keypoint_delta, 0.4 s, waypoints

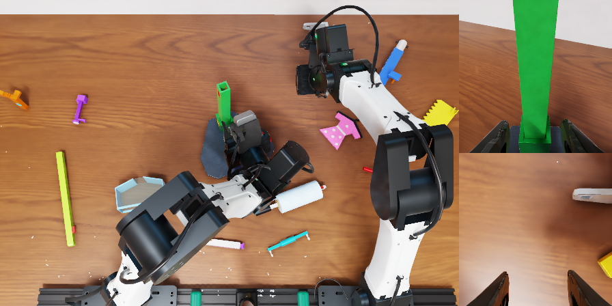R 187 830 484, -15 87 48, 99 10 12, 38. L 6 798 354, -41 22 88, 91 -1 42, 35. Camera 909, 0 94 33, 100 0 0

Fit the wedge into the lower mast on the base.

R520496522549510508536510462 L500500500496500498504500502
